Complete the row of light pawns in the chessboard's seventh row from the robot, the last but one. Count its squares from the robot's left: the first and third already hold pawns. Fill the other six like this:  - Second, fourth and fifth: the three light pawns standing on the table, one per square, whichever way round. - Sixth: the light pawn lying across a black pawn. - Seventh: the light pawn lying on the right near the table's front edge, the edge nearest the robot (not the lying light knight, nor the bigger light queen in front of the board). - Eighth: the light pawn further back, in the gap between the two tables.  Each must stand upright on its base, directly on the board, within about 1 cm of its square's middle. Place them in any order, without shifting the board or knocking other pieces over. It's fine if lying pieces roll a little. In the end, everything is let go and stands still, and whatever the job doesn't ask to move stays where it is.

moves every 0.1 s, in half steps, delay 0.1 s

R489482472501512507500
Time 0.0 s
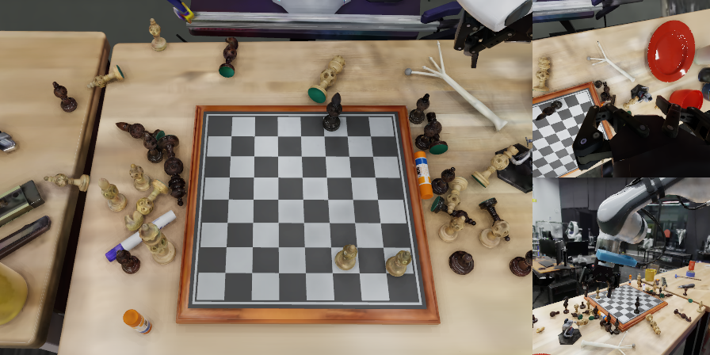C563 R586632360527596507593476474084e531530463

R481462445502524514500
R473476420502528517460
R468498409504528517460
R468524406506528516460
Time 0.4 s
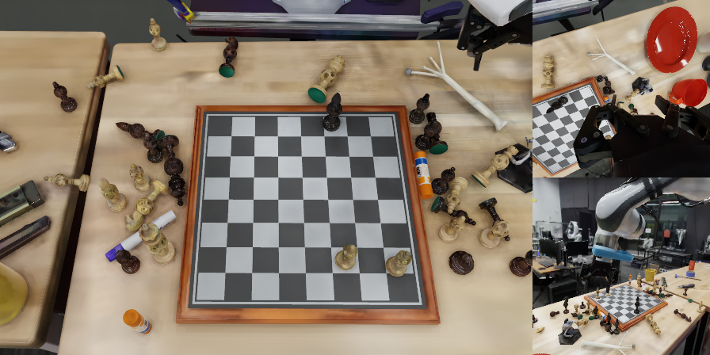C563 R583628352521598503591481464071e532530459

R475532423506522513469
R479536421506522513479
R479536415503522513488
R477538406502524514500
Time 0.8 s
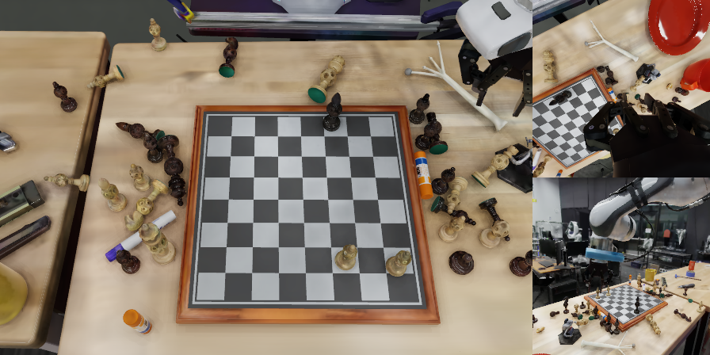C563 R579633342515599504588488454040e533532449

R480532419499520511500
R479536418499522511500
R476538415498524513500
R475540410499524514500
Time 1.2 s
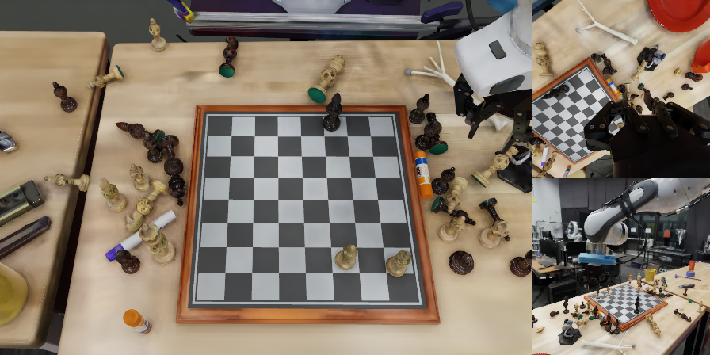C563 R576639332510599503583493445039e533535438

R479536421499522511500
R481538429498520510500
R484538439498518510500
R485534449498516510500
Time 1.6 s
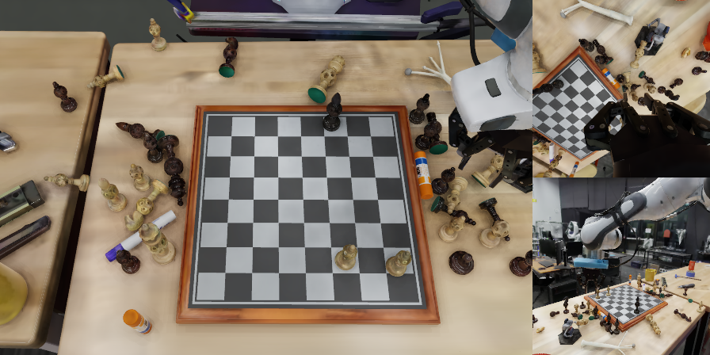C563 R572644322505600502578497437039e534539430

R489530457498514507500
R491524463498512507500
R492520467497510505500
R493516471497508505500
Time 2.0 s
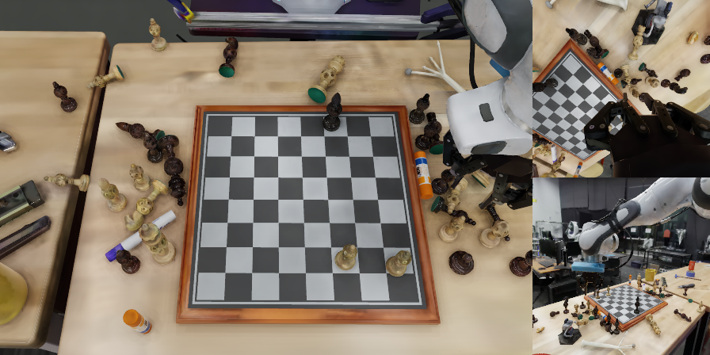C563 R571649318503600502575499433039e534541425

R495514473497508505500
R495514476497508505500
R495514476498508507500
R494510478497506505500
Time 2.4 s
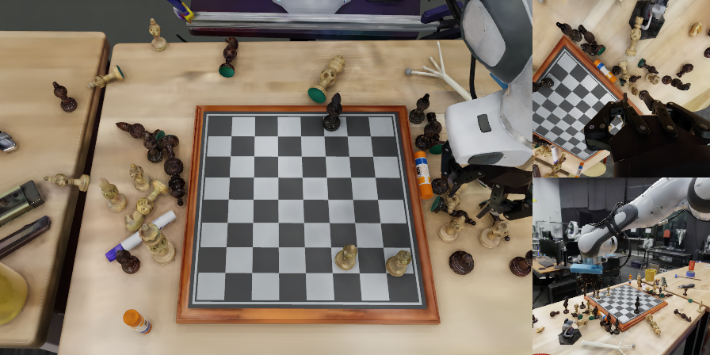C563 R570651316502600501573499431039e534543423

R496506483498504504500
R495502486
R495500488
R496500490
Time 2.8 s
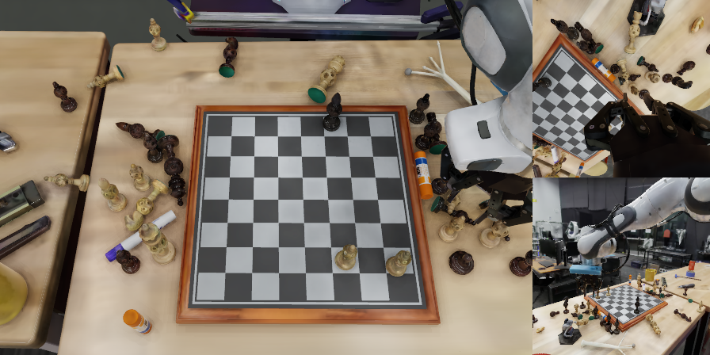C563 R570652315502600501572499431039e535544421

R496500490
R498500491
R499502496
hold
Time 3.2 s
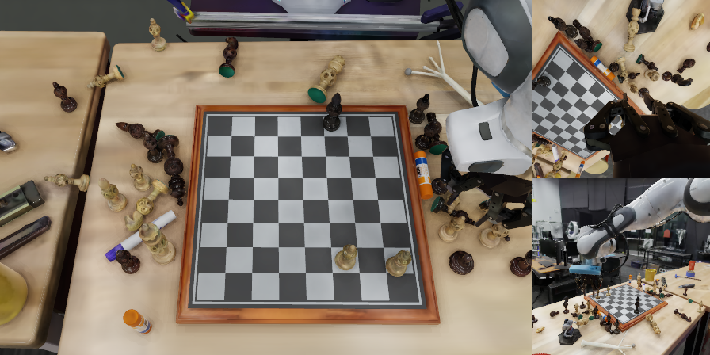C563 R570652314500600500572500430039e535544421

hold
hold
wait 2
R502528499
R507558496
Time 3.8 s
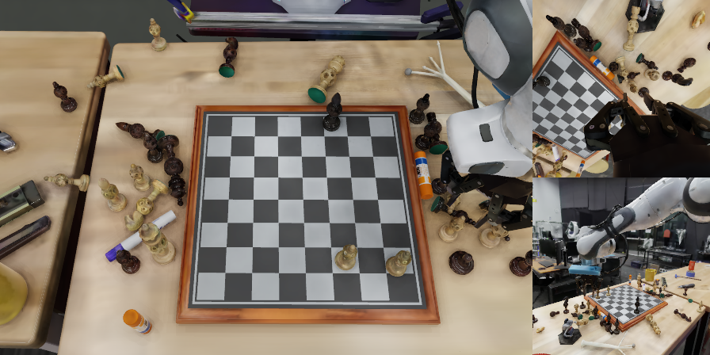C563 R570652314500600500571500430039e535545420

R506556495
R506562495
R503560497
R502544499
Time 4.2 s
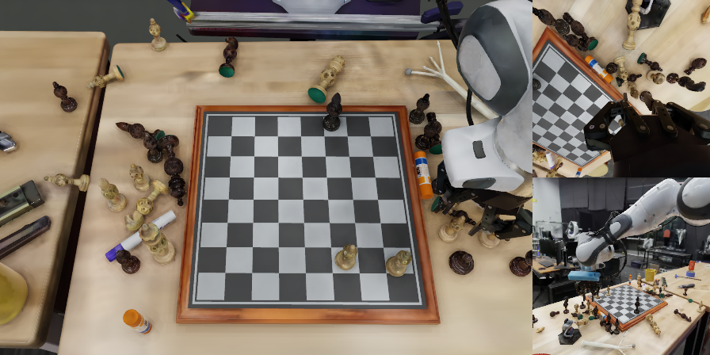C563 R571661313500600501571501430039e536547417

R500532500
R498516501
R500506503
R500502503
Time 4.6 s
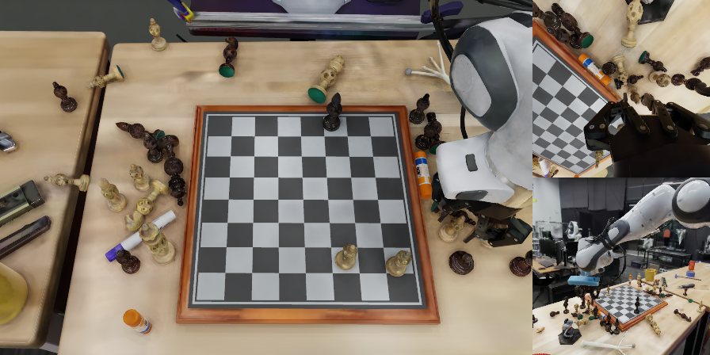C563 R571665313500600501571501430039e536549415

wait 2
R500502503
R498504504
R497504505
R497502505498500501460
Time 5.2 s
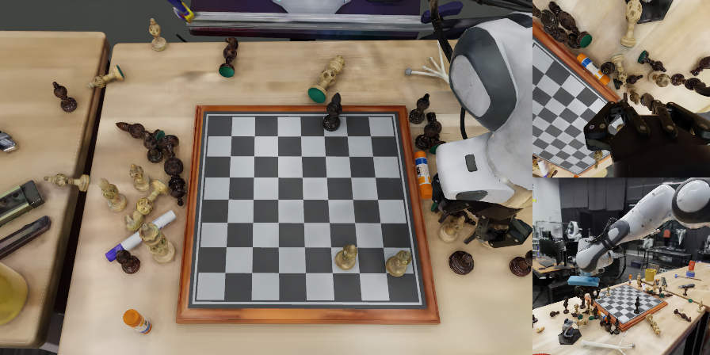C563 R571666312500600500571500430039e536549415

R498498504498500501460
R498496504500500500463
R500494503500500500473
R498494504500500500479
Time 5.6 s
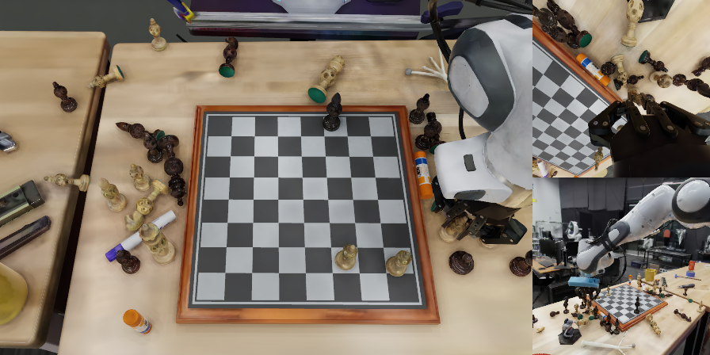C563 R571666313500600500571500430020e536549415

R500494503500500500479
R500496503500500500479
hold
hold
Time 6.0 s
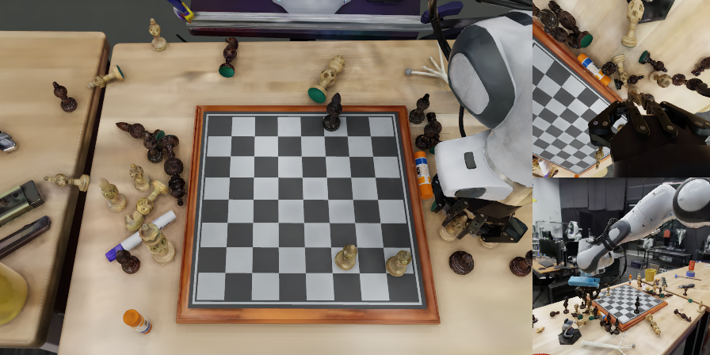C563 R571665313500600500571500430020e536548415

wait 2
R500492497
R501482492
R499436493
R500392494
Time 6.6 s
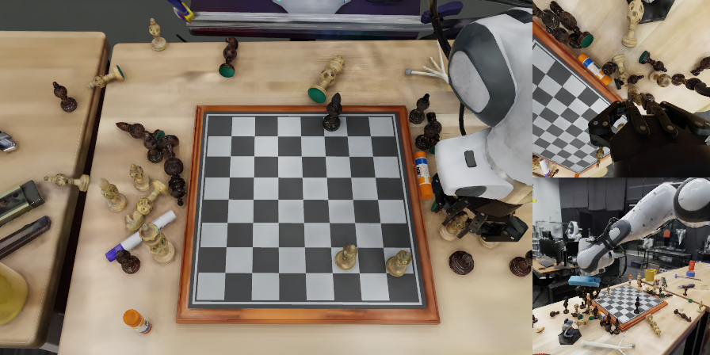C563 R571664312500600499571500430021e536547417

R488356492
R477336488
R479380491
R488432495505498496490
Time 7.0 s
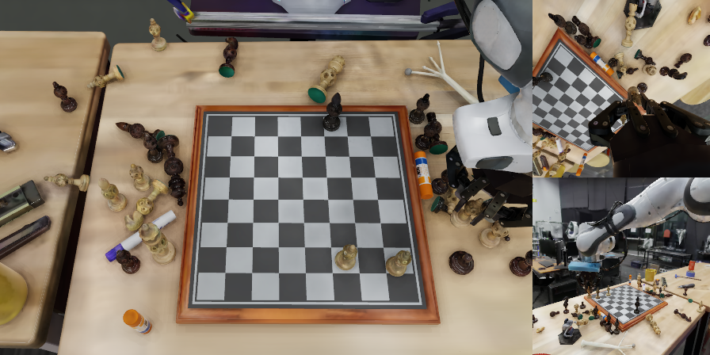C563 R568642311498600498570500429021e535543422

R497480497506496495490
R502506496506496495490
R503510495506496495490
R505510493506496495490
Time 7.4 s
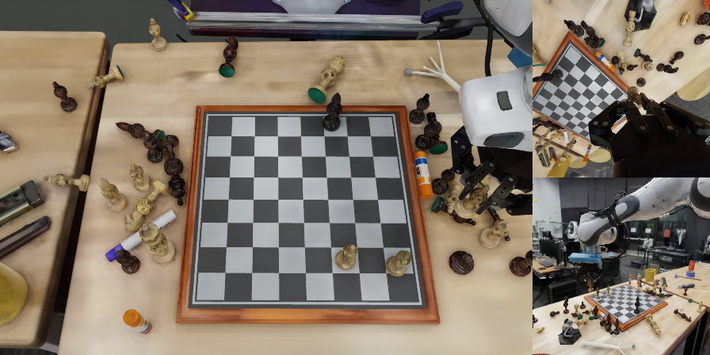C563 R567639312498600498570500429021e535542424

R503508492505496496490
R505504490
R505500493
R506498495
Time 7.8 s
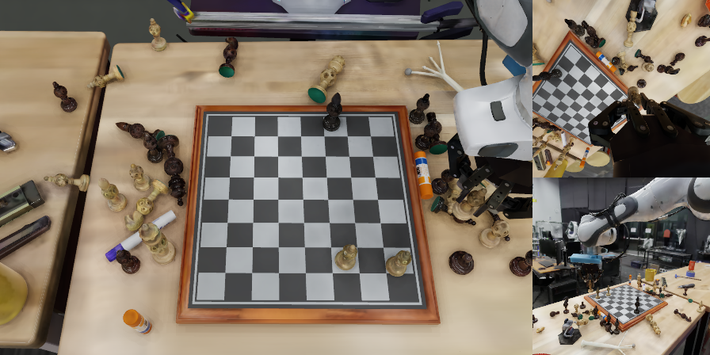C563 R567640311500600500571500430021e534543423

R504496499
R503498500
hold
hold
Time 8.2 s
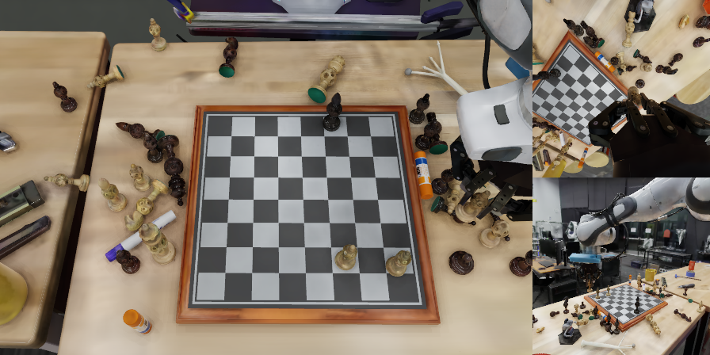C563 R568640310500600500572500430021e534543422

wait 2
R467468492500518500490
R433438481500534500490
R410444473500542500490
R401464469498544501490
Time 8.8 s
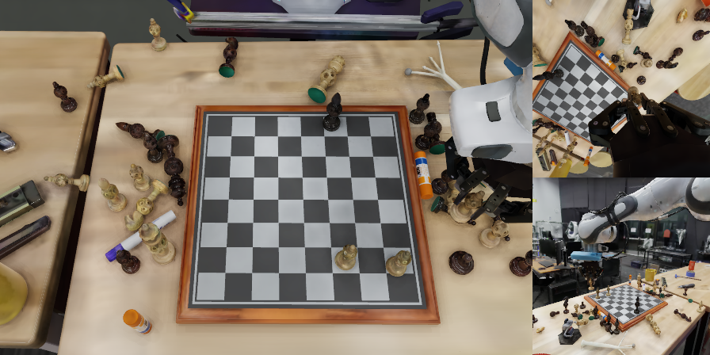C563 R561635308500600500564500423021e533543422

R404492472498542501490
R430506481500532500490
R440530480500532500490
R446546478500534500490
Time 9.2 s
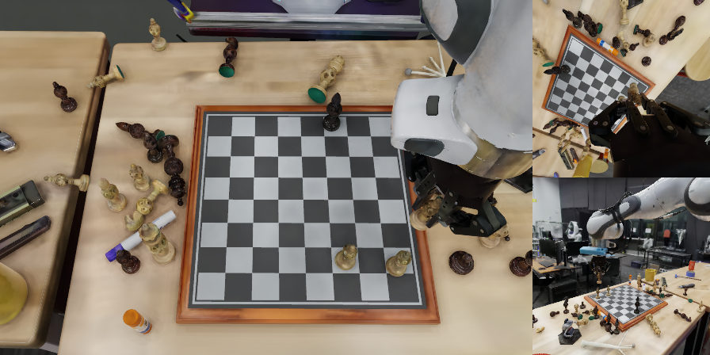C563 R547634305500600501551500414021e530543421

R442562471498538501490
R454554471497532500490
R469564477496524501490
R486566483496518501490
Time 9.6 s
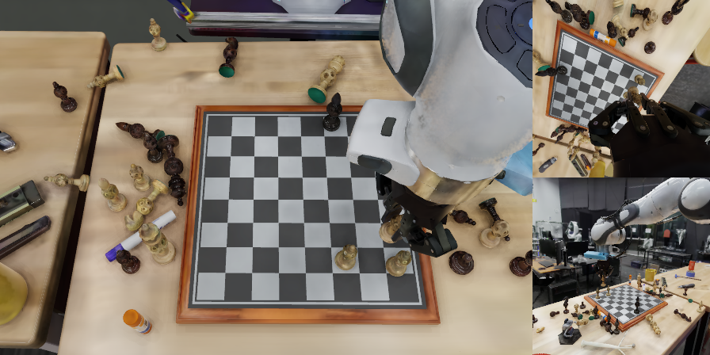C563 R539643303500600502538502407021e529546418

R497568487496514501490
R498564491496512501490
R496556495496512501490
R497538497496510501490
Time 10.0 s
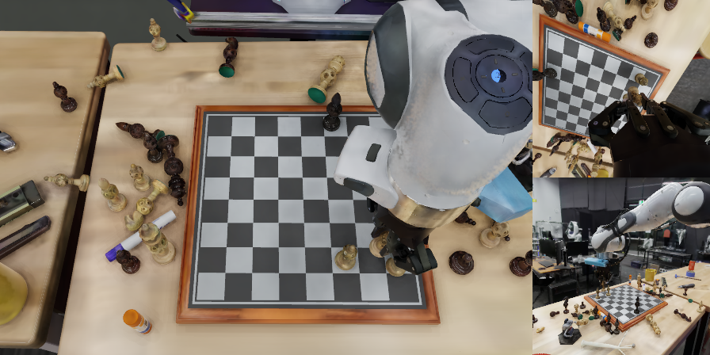C563 R539652301501600502534502406021e529548414

R496530498496508501490
R499524498496506501490
R499522498494506502490
R499522498494506502490
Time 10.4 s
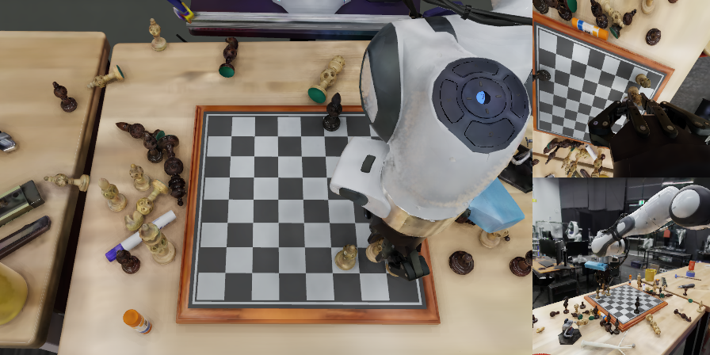C563 R539656301501600502533502406021e529550413

R497522500494506502490
R497522500496504501490
R497522500497504503490
R497516500497504503490
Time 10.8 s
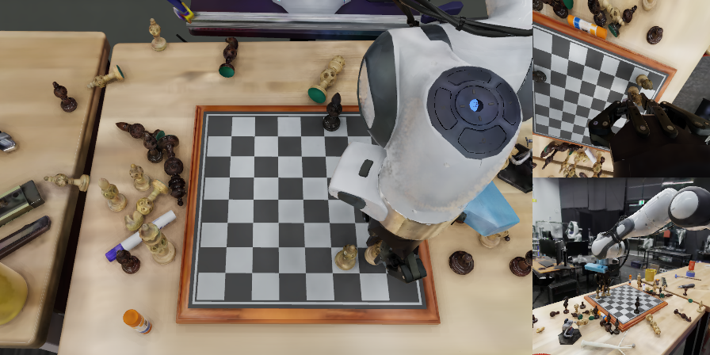C563 R539659301501600502533502405021e529550412

R499512498494504502490
R497506497494504502490
R499504498494504502490
R497504500497504503490
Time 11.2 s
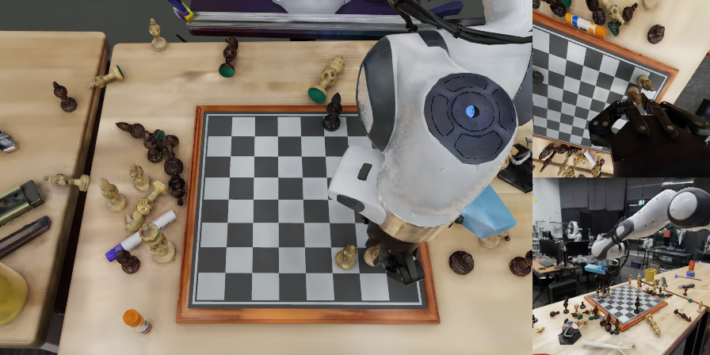C563 R539660301501600502533502405021e529551412

R497504500497504503490
hold
hold
hold
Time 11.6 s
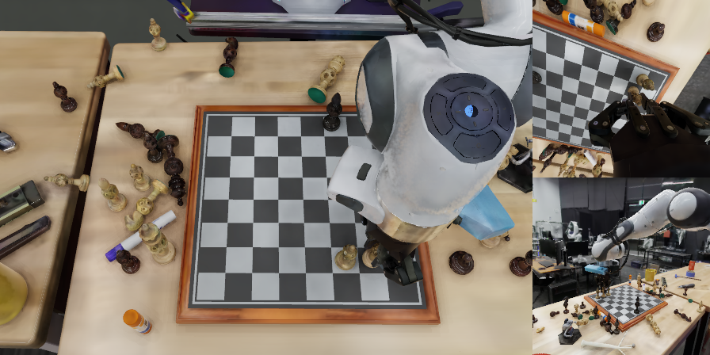C563 R538661301500600501531501405021e529551412

R501496504
R500496503
R500494503
R500494503
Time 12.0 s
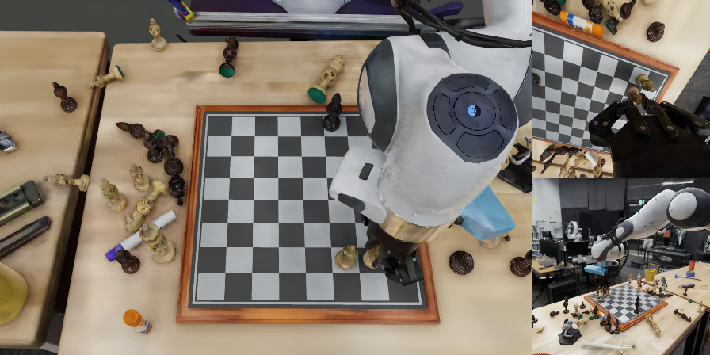C563 R539661301500600500531501405020e529551412

R500494503
R500496503
R500498503
hold
hold
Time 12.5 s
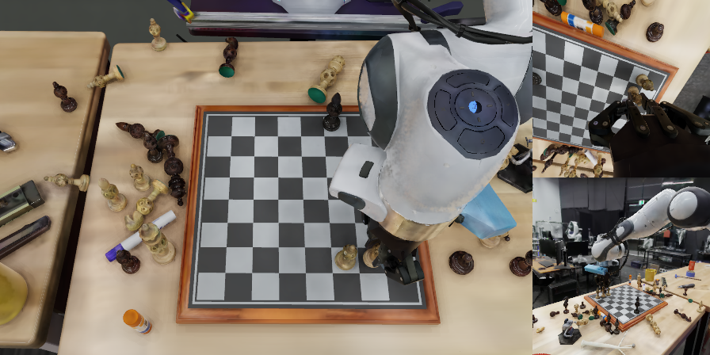C563 R539660301500600500531500405020e529550412

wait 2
R498500501500500500514
R498500501500500500510
R498500501500500500510
hold
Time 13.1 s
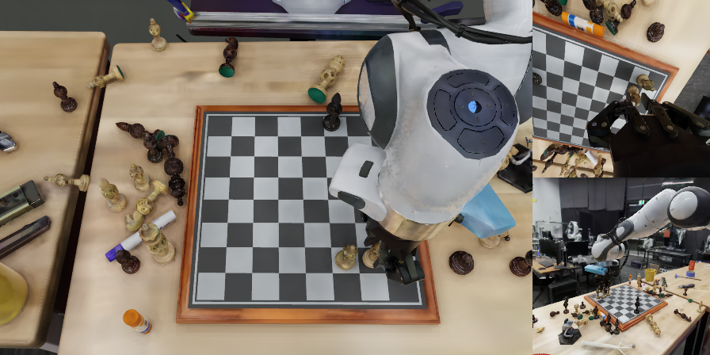C563 R539660301500600500531500405031e529550412

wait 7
R500492500
R500484500
R494438502
R488394505500502500500
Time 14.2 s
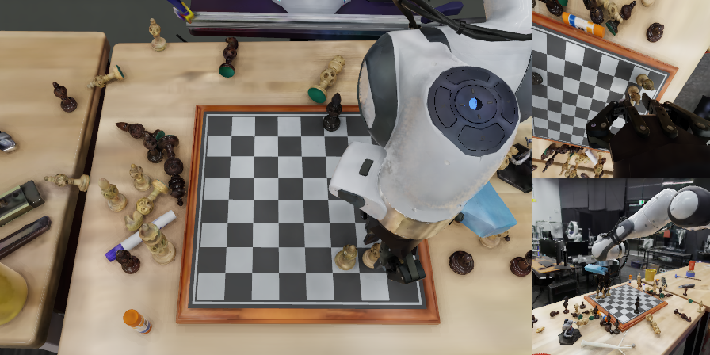C563 R538658301500600500531500405030e529549414

R462394512502504499500
R438410517500506497500
R421440521502506496500
R434472518
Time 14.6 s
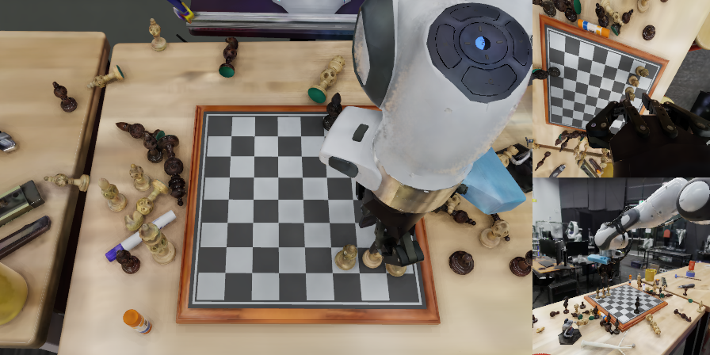C563 R531643303500600499527499404030e528545419

R432492522503500497500
R432502525503500497500
R423504530503500497500
R436502524
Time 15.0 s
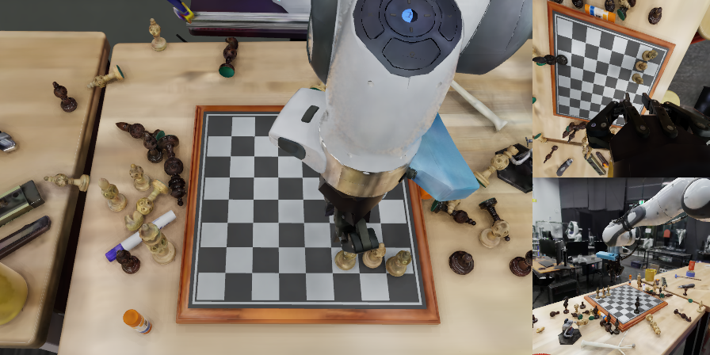C563 R519642306500600500524500403030e525543422

R432500525500500497500
R429498522500500497500
R420500524500502497500
R434500518
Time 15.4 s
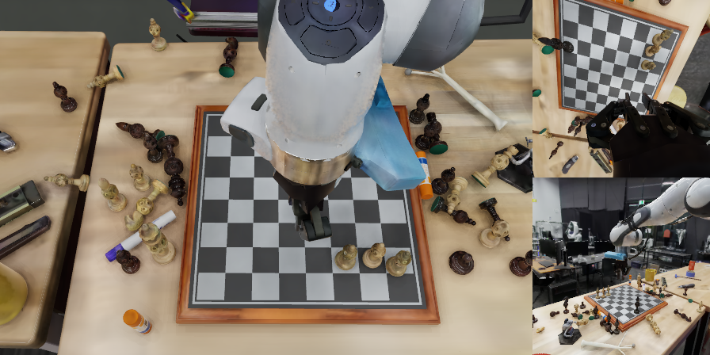C563 R507642310501600501522501402030e522542423

R432500519
R429502519497500497500
R422502520
R434500515497500497500
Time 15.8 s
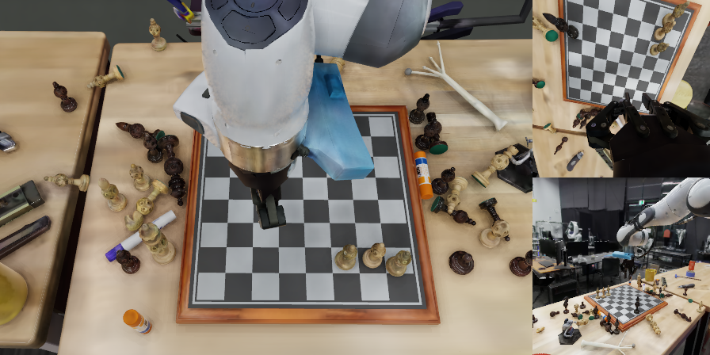C563 R496643313501600501519501402030e519541425

R431500515
R428500515497500497500
R419502517497500497500
R432502514
